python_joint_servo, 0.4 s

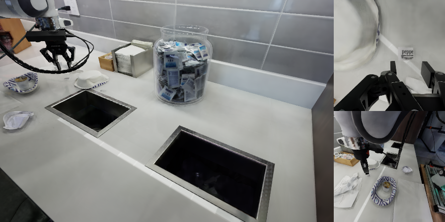R joints 6 26 17 -106 -11 132 -18, 595 232 53, 0 -1 -100, -72 70 -1, 42. Camera 233 -598 389, 66 45 -60, 58 -82 1
arm.servo_j([0.102, 0.455, 0.296, -1.857, -0.186, 2.301, -0.316])
arm.gripper.move(0.042)

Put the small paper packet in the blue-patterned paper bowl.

arm.servo_j([0.096, 0.458, 0.300, -1.873, -0.186, 2.318, -0.316])
